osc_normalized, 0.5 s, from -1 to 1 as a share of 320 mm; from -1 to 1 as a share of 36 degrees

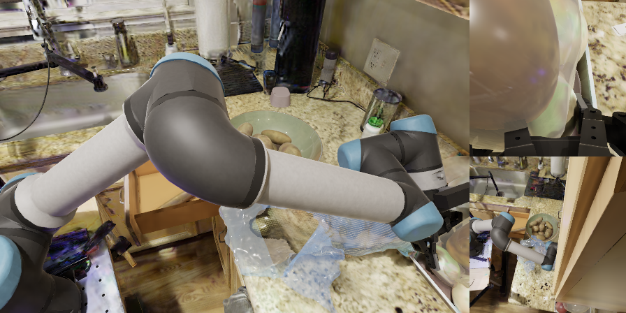R 768 -345 50, -13 -69 -71, -98 18 1, 38. Camera 259 -353 606, 36 62 -70, 86 -50 0

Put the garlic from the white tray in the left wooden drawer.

[-0.003, 0.038, 0.079, 0.000, 0.000, 0.000, 1.00]
